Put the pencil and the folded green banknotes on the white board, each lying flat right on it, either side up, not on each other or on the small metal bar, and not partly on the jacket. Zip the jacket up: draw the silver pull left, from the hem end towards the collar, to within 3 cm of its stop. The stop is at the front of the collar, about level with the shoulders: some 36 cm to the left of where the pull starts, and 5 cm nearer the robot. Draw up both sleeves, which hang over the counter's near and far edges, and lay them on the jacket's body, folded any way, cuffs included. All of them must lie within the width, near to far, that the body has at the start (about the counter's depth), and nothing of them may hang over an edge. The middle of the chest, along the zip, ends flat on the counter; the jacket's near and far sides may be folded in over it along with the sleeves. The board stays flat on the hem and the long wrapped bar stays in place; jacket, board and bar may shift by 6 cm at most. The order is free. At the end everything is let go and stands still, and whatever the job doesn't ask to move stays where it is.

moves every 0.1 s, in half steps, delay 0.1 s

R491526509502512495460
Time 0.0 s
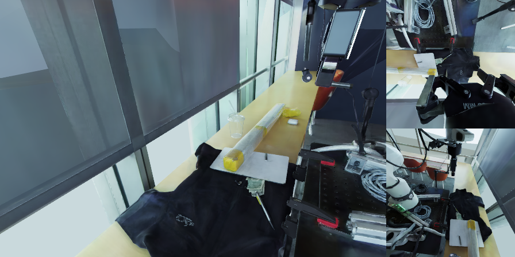C524 R554524335489599503448497415089e674431301

R482554518502524490460
R478564522504526489460
R471578532505532487463
R467584537505536484472
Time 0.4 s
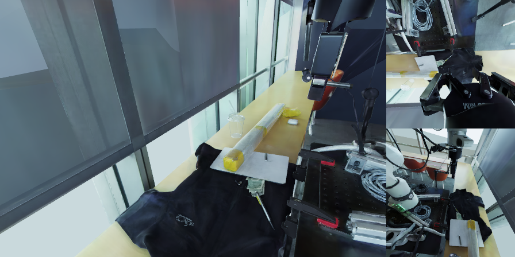C524 R553530336493600504441499419061e668429302

R466572535506532486482
R461574533506534486492
R456576533505536487500
R459566529505532487500
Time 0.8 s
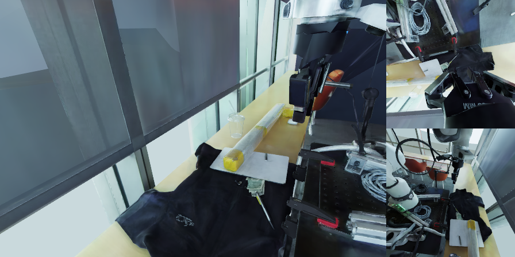C524 R551542341500600507429505430038e655426306

R457572530504534485500
R455578531504536485500
R458570528503532487500
R456576529503534487500
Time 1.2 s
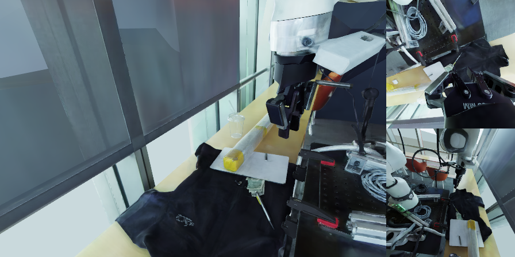C524 R547552345509599508419512443038e640425313

R454580529503536487500
R457572526504534489500
R453578528503534487500
R453582528503536487500
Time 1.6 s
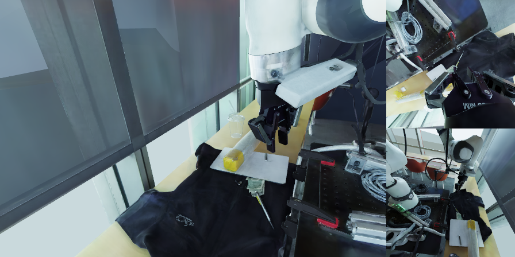C524 R544563349516598508412518457038e626427324

R458572528503534487500
R461578530502536486500
R463582534503540483500
R469568531504534485500
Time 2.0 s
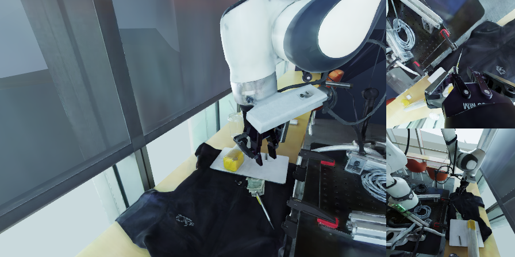C524 R539574351522597506407523472038e614432335

R472576529505536482500
R475580526505540479500
R483588524505532484500
R490596521505520488500
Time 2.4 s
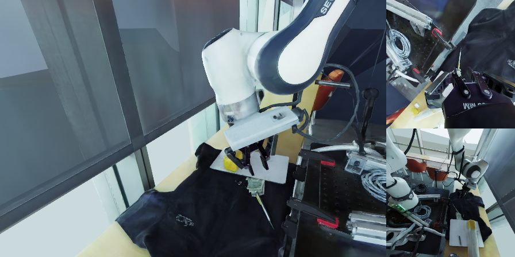C524 R536585355530595501405530489038e603440343

R498592519504510491500
R496568515504506496500
R498554510505504497500
R500544509
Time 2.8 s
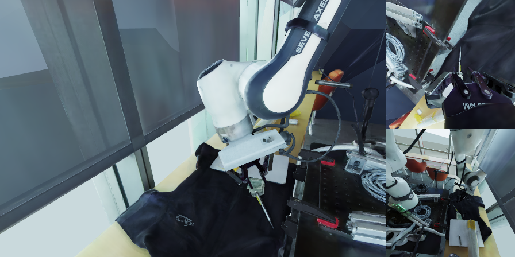C524 R537598357534594499406534495038e595448348

R504538507
R505534506
R505530506
R505526506
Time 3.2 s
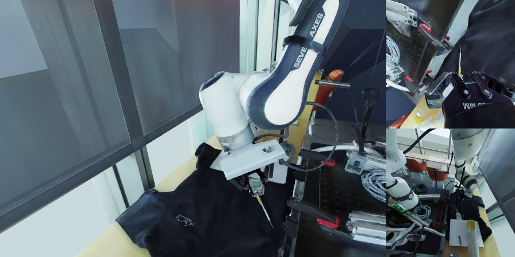C524 R538603357535594499406535495038e593451350

R505522506
R505520506
R505518506
R507518505
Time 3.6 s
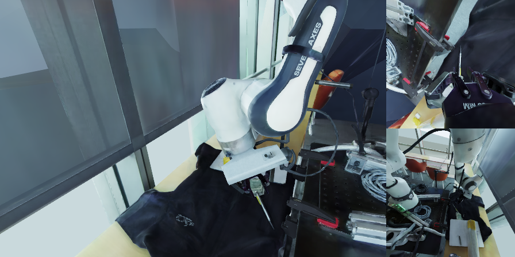C524 R539607357535594499406535495038e591453351

R505512506
R504508504
R503502505
R501500506
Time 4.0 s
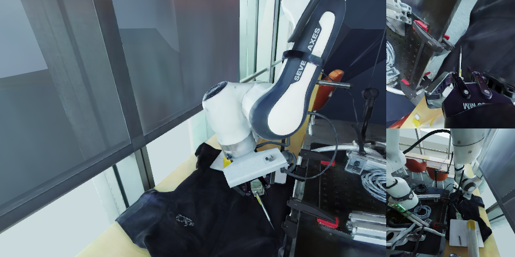C524 R540609357535594499406535495038e591454351

R501500506
R501500506
R502500504
hold
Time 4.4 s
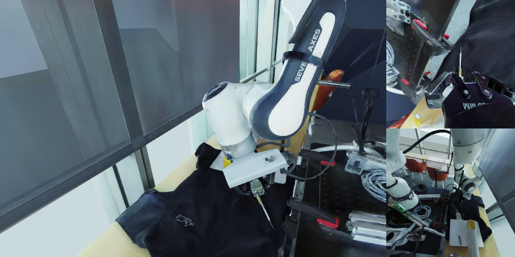C524 R540609357535594500406535496038e590454351

hold
R503496501
R503496501
R503496501
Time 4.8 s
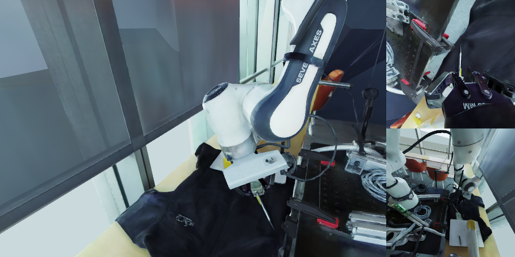C524 R540609357534594501406535496038e590454350

R503496501
R501496502
R501496502
R501496502
R500496500
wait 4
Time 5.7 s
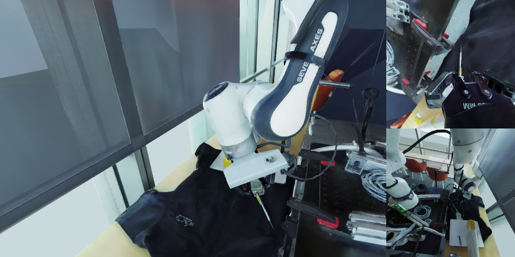C524 R540609357534594502406534497038e590454350

hold
R507524501499498507500
R512542501498498514500
R518556500497498517500
R521558501498498514500
R515552499499500512500
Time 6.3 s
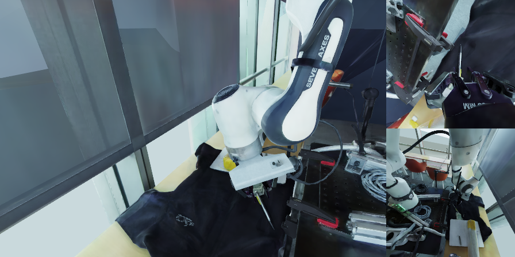C524 R542613358528596502404528495038e590454351

R508546498499500507500
R504540498
R499538498
R499536498
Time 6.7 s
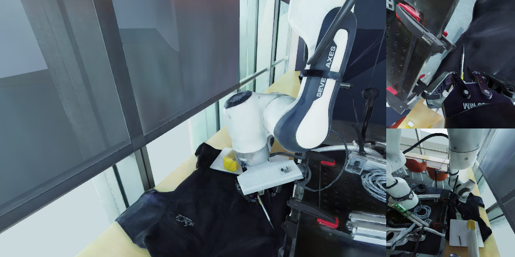C524 R544617358524597502403524494038e590456352

R499536498
R497536499
R497536499
R496530500
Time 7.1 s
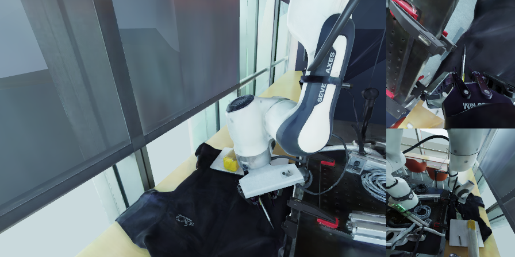C524 R545620358524597501403524494038e589457352

R494526501
R492522502
R490518503
R489518501
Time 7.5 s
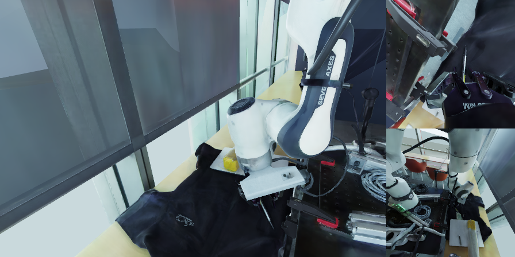C524 R546621357524597501403524494038e588458352

R489518501
R492514502
R494510501
R496504502
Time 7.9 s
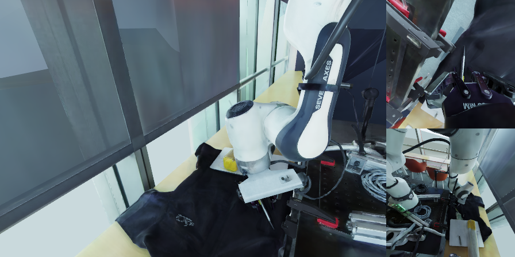C524 R545623357524597501403524494038e587460353

hold
R501496502
R503496501
R503496501
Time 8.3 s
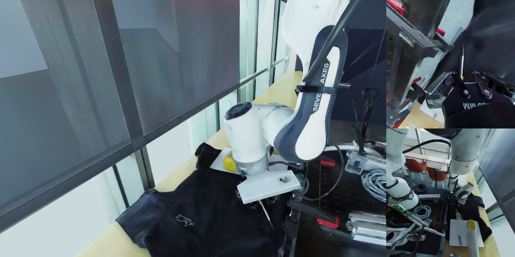C524 R544624358524597501403524495038e586461353

R502496499
R502496499
R502496499
R502496499
R502496499
R502496499
R502496499
R502496499
R502496499
R502496499
R502496499
R504496498
R504496498
R504498498500500500462
R504498498500500500462
R502498499500500500466
R500500500500500500476
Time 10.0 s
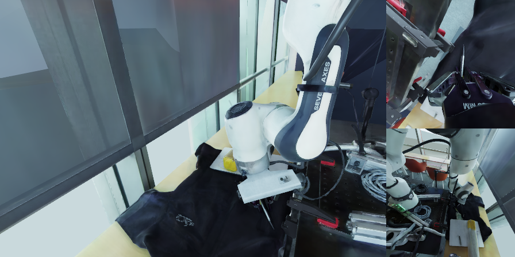C524 R544624358524597502403524494019e586460353

R500500500500500500486
R500500500500500500493
R500500500500500500493
R500500500500500500493
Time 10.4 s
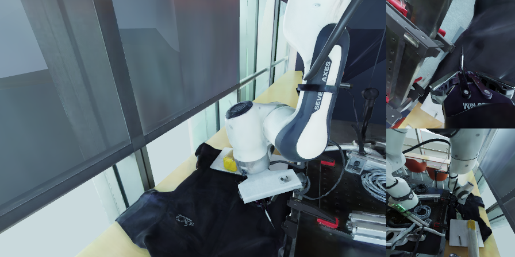C524 R544623358524597502403524494007e587459352

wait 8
R489460510
R478418520
R493414544499504503493
R513422563496506506493
R536446572496508509493
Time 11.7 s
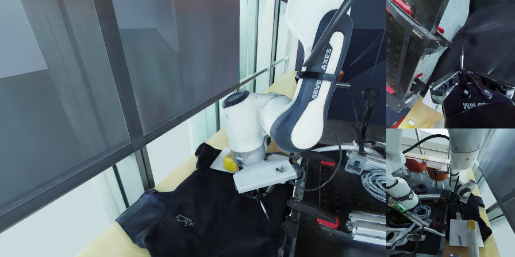C524 R541616362522597503403523496007e590455352

R553474576494508510493
R556492577493508513493
R554502578493508513493
R553504579495508513493
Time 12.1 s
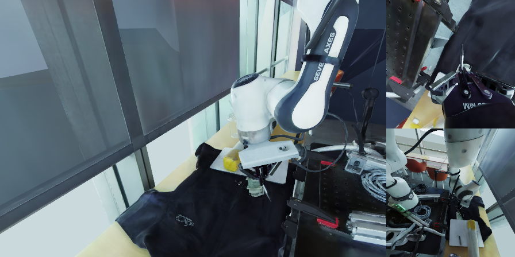C524 R548611374518598502402518501007e597450355

R551502580495508513493
R550502578496508515493
R549500581496508515493
R550502582496508515493
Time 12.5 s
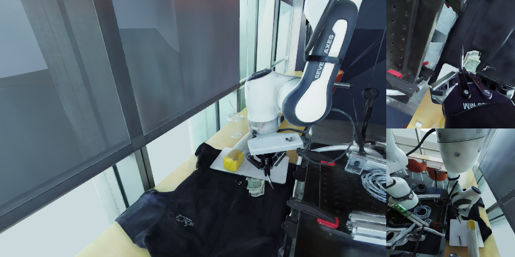C524 R555611386512599501401512507007e602449360

R550502582498508514493
R550504582498508514493
R552508582498508514493
R550510578496508515493
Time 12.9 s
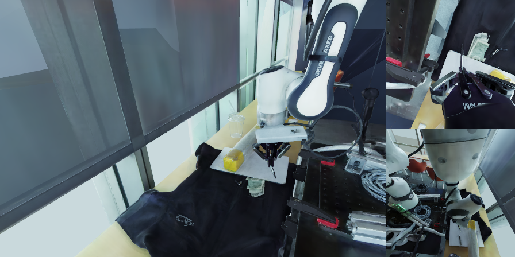C524 R563611398506600501401506512007e608449365

R535512556497504513493
R531526540497502508493
R526538525496500506493
R523548520496498504493
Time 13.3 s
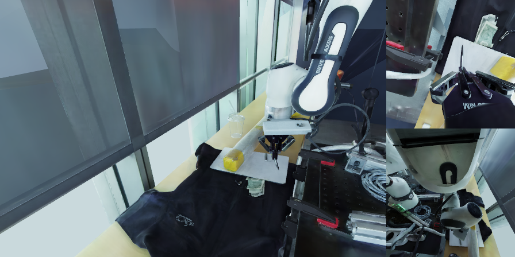C524 R570611407502600501401502516007e613450369

R523550520496498504493
R522546522
R516542523
R509534522
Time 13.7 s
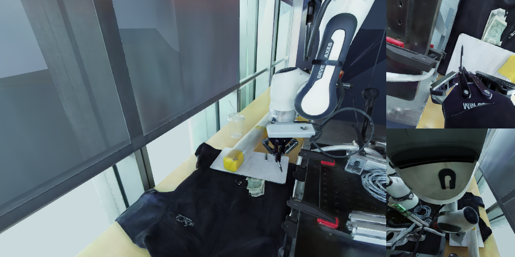C524 R574615408501600500401501516007e613452372

R502534521
R498534519
R497538517
R497540517
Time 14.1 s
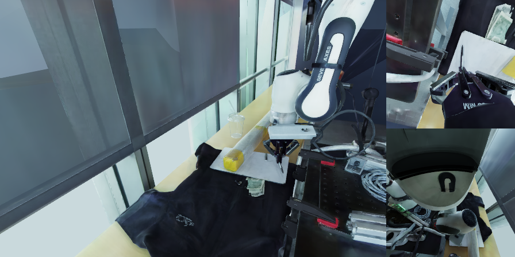C524 R575617409501600500401501516007e613454374

R497538517
R496532515
R496526515
R496522515
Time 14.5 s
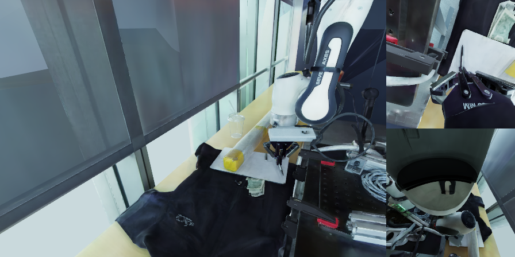C524 R575620409501600500401501517007e612456375

R496520515
R495520513
R495520512
R497516508
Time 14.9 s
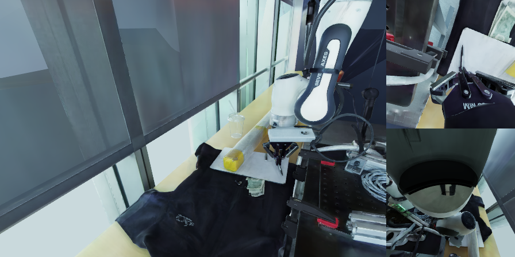C524 R575621410500600500401500515007e612457376

R498510505
R499506503
R500506500
R502506499
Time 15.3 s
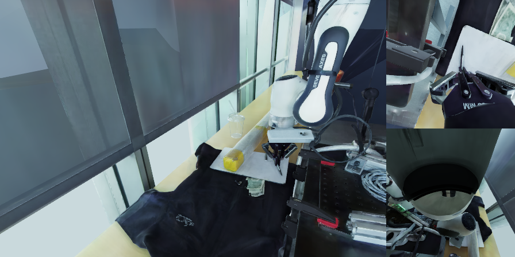C524 R575622411500600500401500514007e612458377

R502506499500502500517
R502504499500502500517
R502504499500500500516
R500500500500500500507
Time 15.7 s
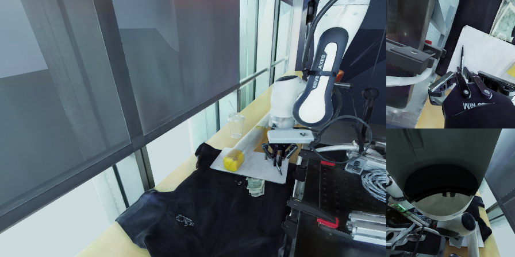C524 R575622411500600500401500515021e611458377

R500500500
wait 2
R486458494
R471414486500502500500
R446412471500508500520
R429418457499514498520
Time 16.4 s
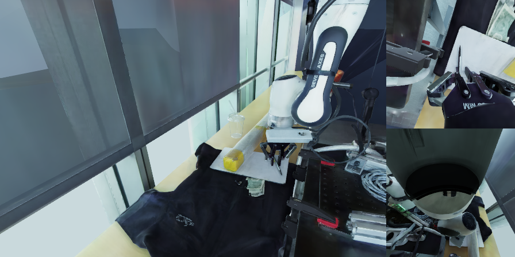C524 R572620411499600500401499516026e611457376

R425436443498520496516
R446456444499518494507
R443468444499520494500
R438472448499522494500
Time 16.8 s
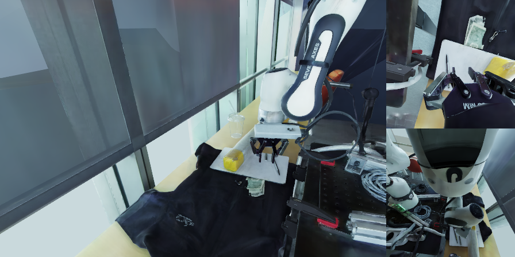C524 R560614406497600500402497521045e609453370

R428474449499524494500
R442474460499520494500
R437478458500522496500
R434482457500524496500
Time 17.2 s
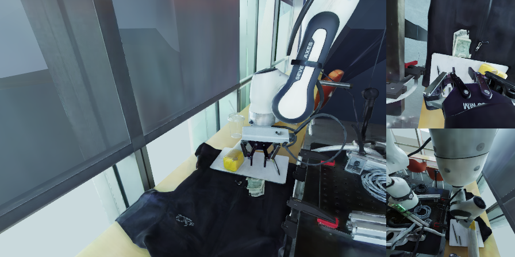C524 R550613399498600499404498529045e603453366

R425484452500526496500
R439488459499520494500
R440500460501518493500
R445510465501518493500
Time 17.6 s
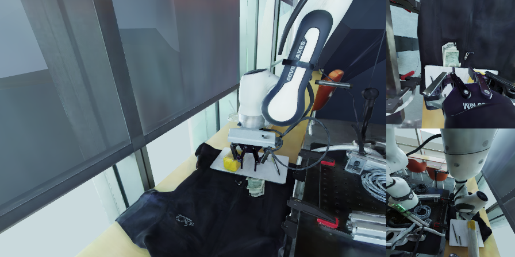C524 R540612393497600499407498537045e599454362

R448516468502518495500
R454516469500516496500
R464512478500512496500
R478512487500510496500
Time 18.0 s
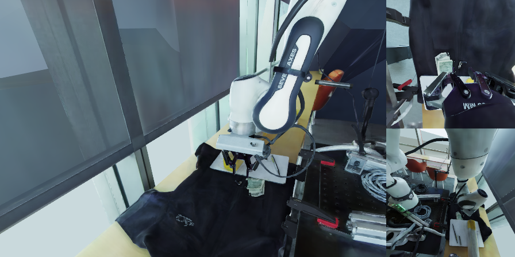C524 R532615389497600499409498542045e593458360

R489512492502508495500
R495512494501508493500
R496512493502506495500
R494510492502506495500
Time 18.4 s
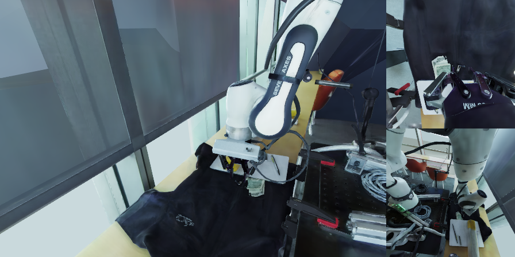C524 R530619388498600499410498544045e591461360

R494508492500506496500
R494508492501506497500
R495504494501506497500
R496498493501506497500
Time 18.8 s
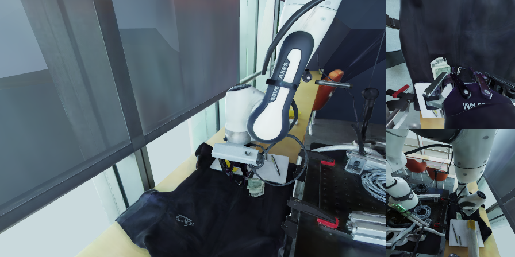C524 R529622388499600499410499544045e589463361

R495492494503506496500
R495488494504506498500
R496486493504506498500
R496486493
